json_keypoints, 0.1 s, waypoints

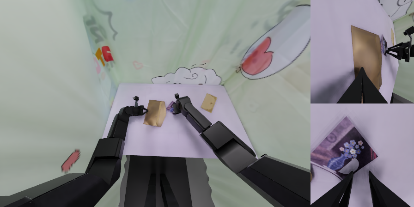R 504 -158 16, 9 -10 -99, 22 -97 12, 37. L 505 92 20, 31 -73 -61, -22 -68 70, 0. Base. Camera 218 27 629, 50 0 -87, 0 -100 0
{"right": {"points": [492.3, -145.7, 134.4, 497.4, -130.2, 12.1, 509.8, -185.5, 19.0]}, "left": {"points": [467.5, 179.4, 93.0, 502.9, 85.3, 26.6, 507.2, 98.9, 12.7]}, "base": [0.0, 0.0, 0.000]}

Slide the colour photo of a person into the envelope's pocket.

{"right": {"points": [483.3, -141.1, 134.4, 488.4, -125.5, 12.2, 502.4, -180.5, 19.1]}, "left": {"points": [466.6, 181.0, 90.7, 502.6, 87.2, 24.3, 506.7, 100.8, 10.3]}, "base": [-0.2, -0.5, -0.001]}
